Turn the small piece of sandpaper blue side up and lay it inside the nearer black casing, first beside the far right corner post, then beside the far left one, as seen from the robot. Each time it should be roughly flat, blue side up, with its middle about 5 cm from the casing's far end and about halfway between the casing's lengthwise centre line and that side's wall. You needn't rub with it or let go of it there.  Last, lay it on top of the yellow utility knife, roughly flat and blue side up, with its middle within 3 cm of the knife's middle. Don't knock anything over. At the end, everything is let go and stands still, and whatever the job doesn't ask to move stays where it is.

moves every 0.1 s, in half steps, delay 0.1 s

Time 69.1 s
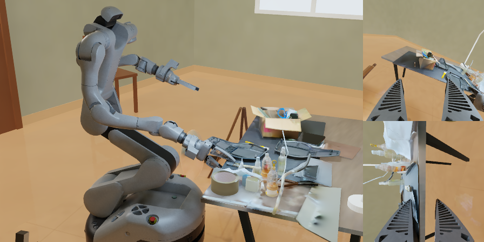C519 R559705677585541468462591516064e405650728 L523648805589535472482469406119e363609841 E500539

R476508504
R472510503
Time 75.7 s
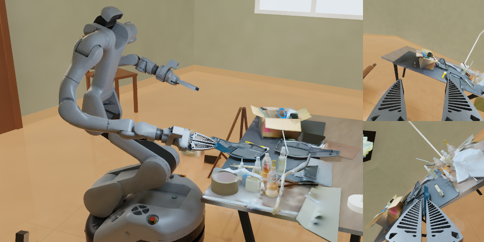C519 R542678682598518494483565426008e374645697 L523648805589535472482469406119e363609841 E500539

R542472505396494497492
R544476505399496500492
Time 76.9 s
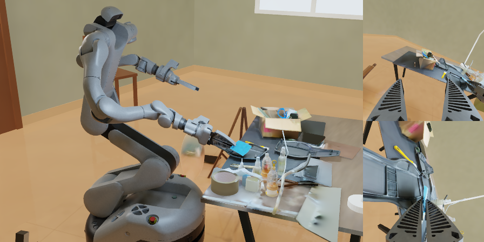C519 R564686692591533474524409468008e412640681 L523648805589535472482469406119e363609841 E500539

R539486498459492522492
R540482495465492520492
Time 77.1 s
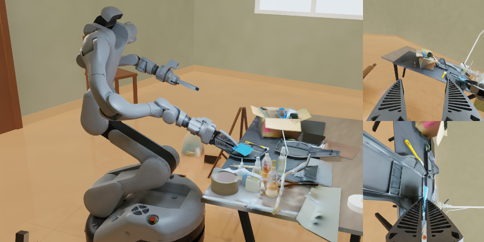C519 R566688692588538472535408483008e421637679 L523648805589535472482469406119e363609841 E500539

R535486499473492520492
R535486499478492518492
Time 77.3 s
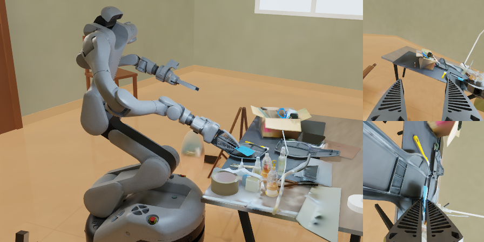C519 R569690692585543470544410495008e428633677 L523648805589535472482469406119e363609841 E500539

R525484498488496508492e532482500
R516480497e508498506
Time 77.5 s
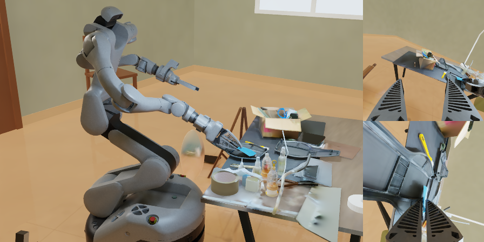C519 R571689692583546469549413501008e434629676 L523648805589535472482469406119e363609841 E500539

R502498506
R498502507
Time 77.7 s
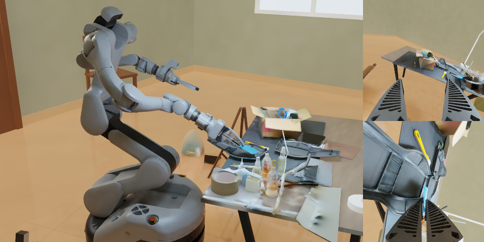C519 R572687691583546468549413502008e435629677 L523648805589535472482469406119e363609841 E500539

R499502504
R499502504
R499500504
hold
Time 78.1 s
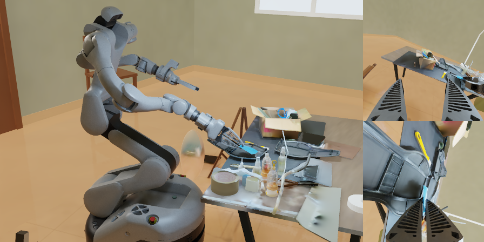C519 R572688692583546469549413502008e435629677 L523648805589535472482469406119e363609841 E500539

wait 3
R502508499
R504514494
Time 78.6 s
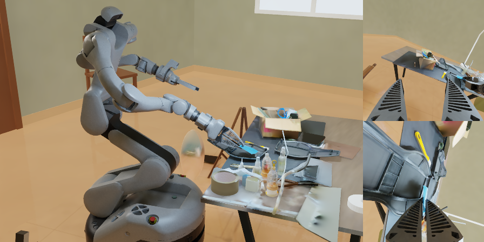C519 R572688692583546469549413502008e435629677 L523648805589535472482469406119e363609841 E500539

R502520493
R499524498501500502492
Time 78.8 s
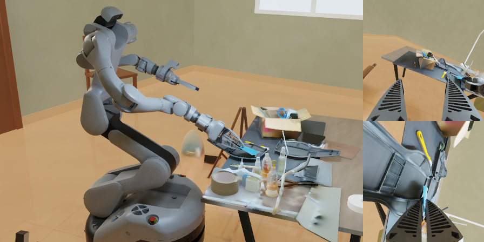C519 R573689691583545469549413503008e434630677 L523648805589535472482469406119e363609841 E500539

R498522501
R499516498503500503492
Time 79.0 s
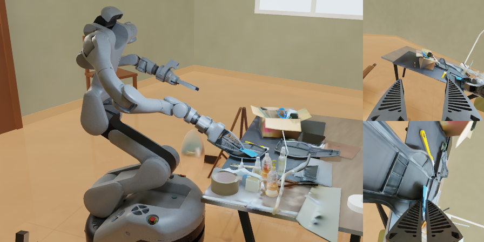C519 R573692691583546469549413503008e434630678 L523648805589535472482469406119e363609841 E500539

R497516499504502505492
R499514496e495510510
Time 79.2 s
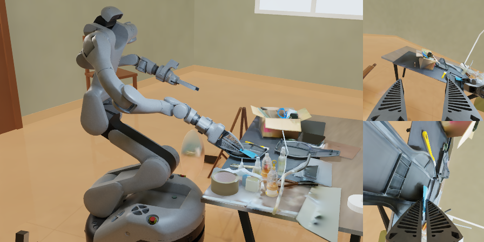C519 R572693692583547470550414503008e434631678 L523648805589535472482469406119e363609841 E500539

R499512496501502504492e493512511
R496512499
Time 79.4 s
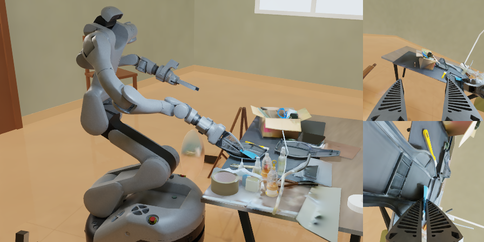C519 R573694691582548469551414502008e434631679 L523648805589535472482469406119e363609841 E500539

R497510499502500506492
R499510498504500507492
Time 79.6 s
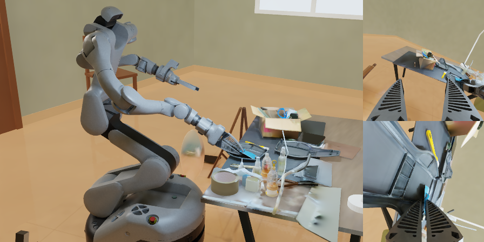C519 R572696692581550470553415502008e433632679 L523648805589535472482469406119e363609841 E500539

R501504496
R501502496
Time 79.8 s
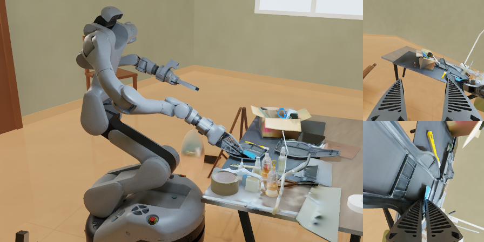C519 R572696692581551471554416501008e433631679 L523648805589535472482469406119e363609841 E500539

R499502496
R499502496
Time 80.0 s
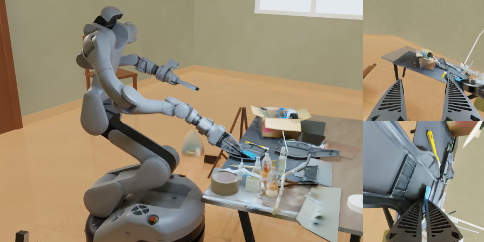C519 R572696692581552471554416501008e434631679 L523648805589535472482469406119e363609841 E500539

R499502496
R499502496
hold
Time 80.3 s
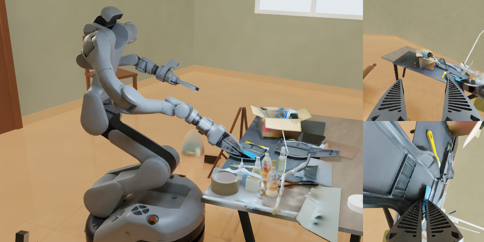C519 R572696692580552471554416501008e434631679 L523648805589535472482469406119e363609841 E500539

hold
hold
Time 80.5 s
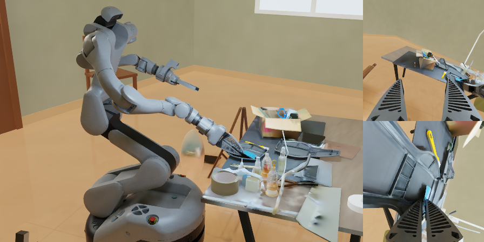C519 R572696692580552471554416501008e434631679 L523648805589535472482469406119e363609841 E500539

R498478501496502495492
R497456503494502487492
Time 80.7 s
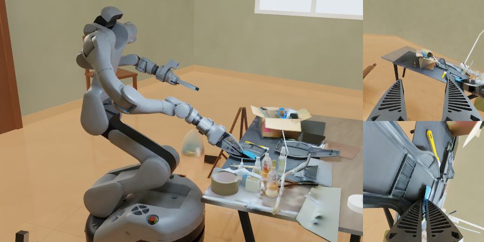C519 R572696692580552470554416500008e434631679 L523648805589535472482469406119e363609841 E500539

R503452509496500487492
R508466512497500491492
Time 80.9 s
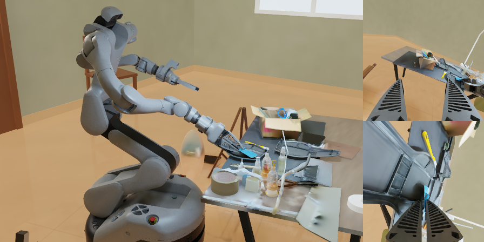C519 R572692692582549469551414501008e433631679 L523648805589535472482469406119e363609841 E500539

R527478529
R545482548
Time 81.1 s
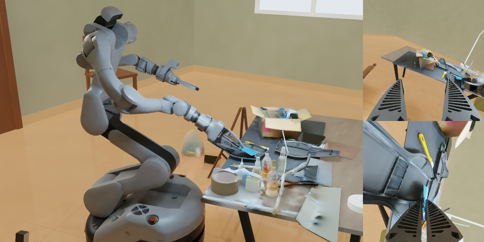C519 R573690694583547469550413502008e434631680 L523648805589535472482469406119e363609841 E500539

R538484538
R534486533e520512546
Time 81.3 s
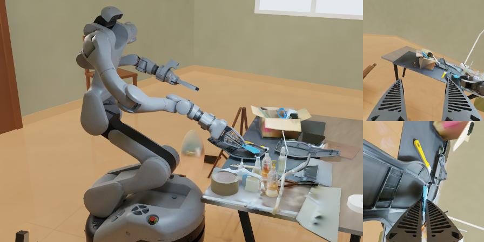C519 R577689698583546469549413502008e438632684 L523648805589535472482469406119e363609841 E500539

R533490531e519512551
R521500533
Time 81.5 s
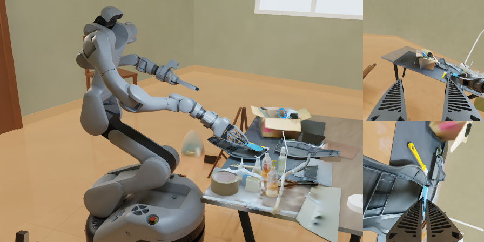C519 R580688700583546468549413502008e440632688 L523648805589535472482469406119e363609841 E500539

R508510518501500502492
R502518506
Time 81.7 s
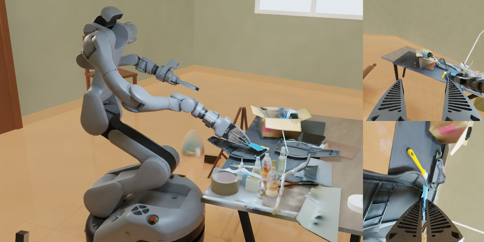C519 R582689703583546468550413502008e441633691 L523648805589535472482469406119e363609841 E500539

R501514504
R499516504501500502492
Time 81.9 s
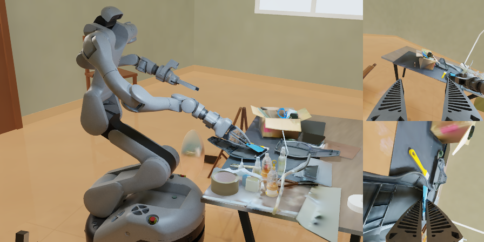C519 R582691703582547468550413502008e441634692 L523648805589535472482469406119e363609841 E500539

R501514504501500504492
R501514504
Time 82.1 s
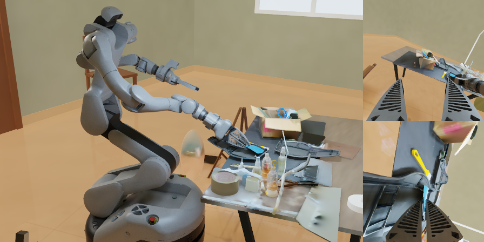C519 R581693703582548468551414501008e441634693 L523648805589535472482469406119e363609841 E500539

R501508504e490510514
R501508504500498500492e490512514
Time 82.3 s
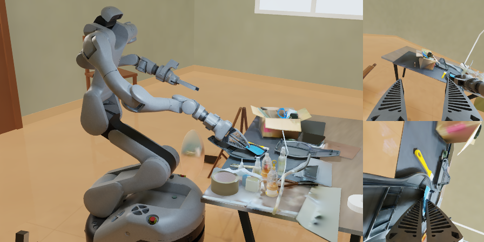C519 R582694703581549468552415501008e441634694 L523648805589535472482469406119e363609841 E500539

R497514505
R499508503501500504492
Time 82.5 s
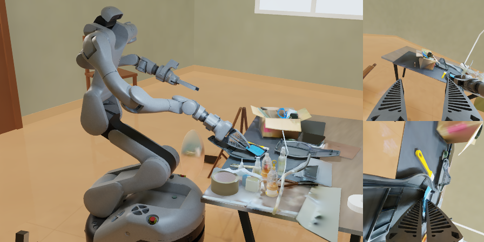C519 R581695703581550469553415500008e440635695 L523648805589535472482469406119e363609841 E500539

R501504502502500506492
R503502501
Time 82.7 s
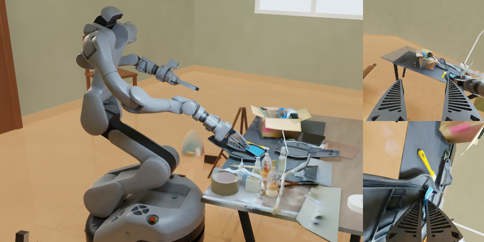C519 R581696703580552469554416500008e440635695 L523648805589535472482469406119e363609841 E500539

hold
hold
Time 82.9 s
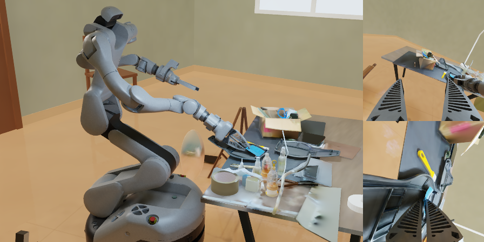C519 R581696703579552469555416500008e441635695 L523648805589535472482469406119e363609841 E500539

hold
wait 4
R494478502497500492492
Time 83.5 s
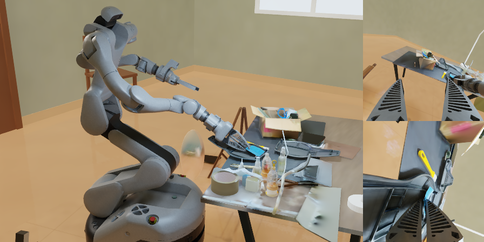C519 R581697703579553469555417500008e441635694 L523648805589535472482469406119e363609841 E500539

R489454504496500487492
R485448494496500487492
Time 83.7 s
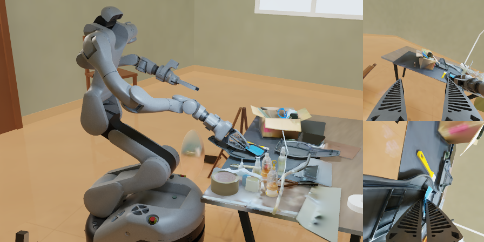C519 R581694704581551469553415500008e440635694 L523648805589535472482469406119e363609841 E500539

R485454486497500491492
R478460465496500495492
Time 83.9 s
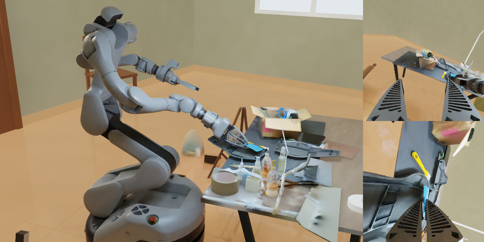C519 R579690703582547469550413501008e438635691 L523648805589535472482469406119e363609841 E500539

R473462450e466498454
R472468434e455500454
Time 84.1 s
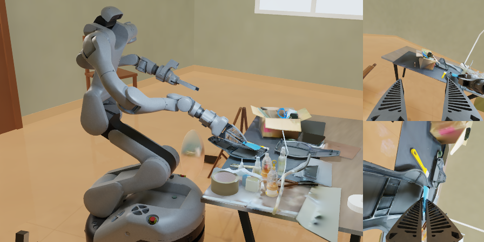C519 R577686700583547469549413501008e436634687 L523648805589535472482469406119e363609841 E500539

R466488435
R475494456
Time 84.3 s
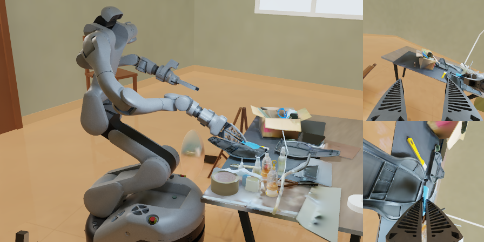C519 R574684694583546468549413501008e432634683 L523648805589535472482469406119e363609841 E500539

R476496453
R473500444
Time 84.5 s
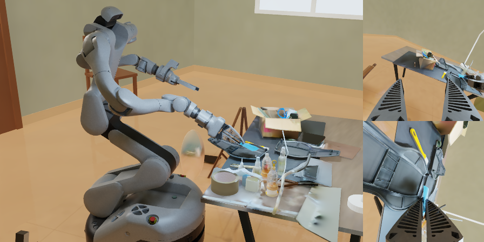C519 R572684689583546468549413502008e429634679 L523648805589535472482469406119e363609841 E500539

R471502438
R469506439
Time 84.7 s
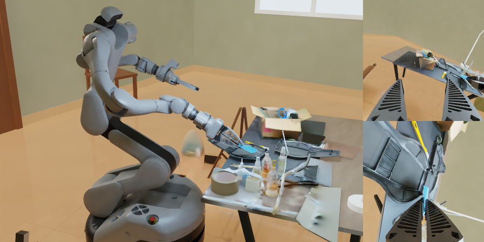C519 R569684683583546468549413502008e425633675 L523648805589535472482469406119e363609841 E500539

R471506438
R474508447
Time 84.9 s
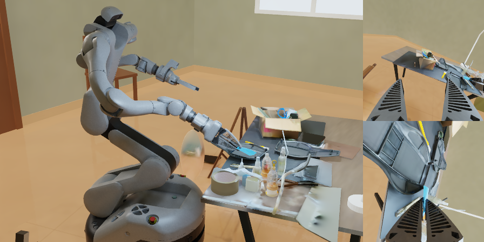C519 R567684676583546468549413501008e421632672 L523648805589535472482469406119e363609841 E500539

R482512464
R487516475
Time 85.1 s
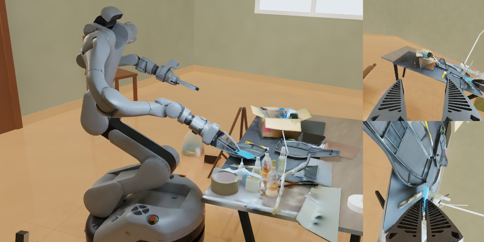C519 R564685671583546468549413502008e417631670 L523648805589535472482469406119e363609841 E500539

R492522482
R496524487
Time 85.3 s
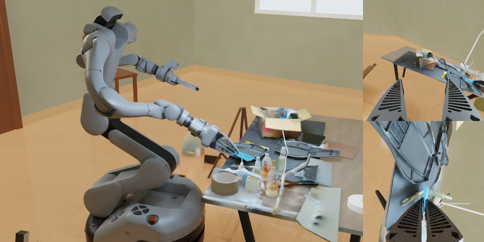C519 R563687669583546468549413502008e416631669 L523648805589535472482469406119e363609841 E500539

R497522492
R499512498
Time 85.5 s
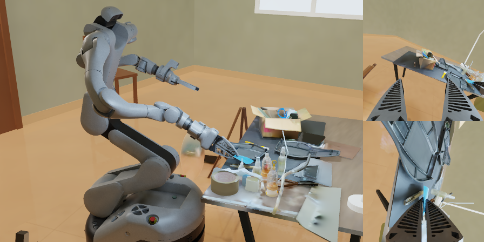C519 R563690668583546468549413502008e415631669 L523648805589535472482469406119e363609841 E500539

R500508500
R502508499
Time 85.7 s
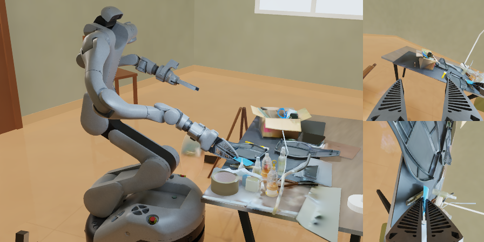C519 R563692668583546468549413502008e415632670 L523648805589535472482469406119e363609841 E500539

R500508500
R501508502
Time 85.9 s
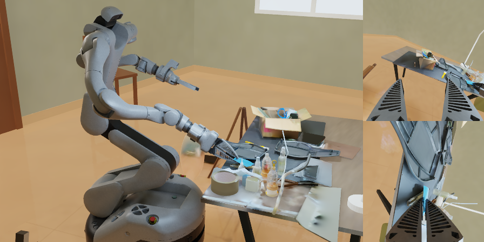C519 R563693667583546468549413502008e415632670 L523648805589535472482469406119e363609841 E500539

R501508502
R503508501
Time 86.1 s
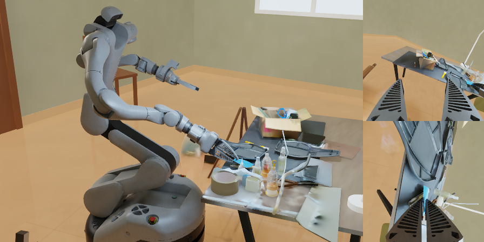C519 R563694667583546468549413502008e415632670 L523648805589535472482469406119e363609841 E500539

R503504501
hold
